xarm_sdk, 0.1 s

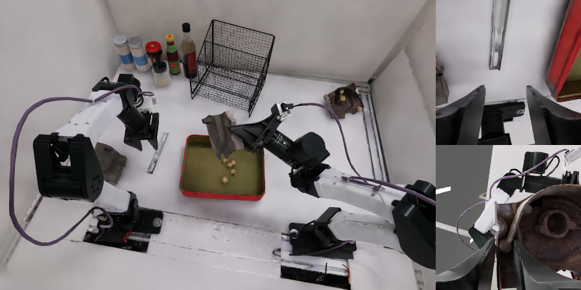R 187 2 300, 45 86 25, 25 15 -96, 23. L 226 275 106, 11 -19 -97, 3 -98 20, 50. Camera -171 22 826, 50 3 -86, 8 -100 2
right.set_servo_cartesian([186.8, 1.7, 300.0, -75.4, -8.4, -29.8])
right.set_gripper_position(214)
left.set_servo_cartesian([225.8, 275.3, 106.4, 168.6, -6.1, 2.9])
left.set_gripper_position(462)

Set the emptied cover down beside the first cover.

right.set_servo_cartesian([193.3, 2.0, 295.0, -76.5, -6.2, -30.7])
right.set_gripper_position(0)
left.set_servo_cartesian([219.1, 250.5, 148.5, 155.2, -12.8, 11.0])
left.set_gripper_position(459)
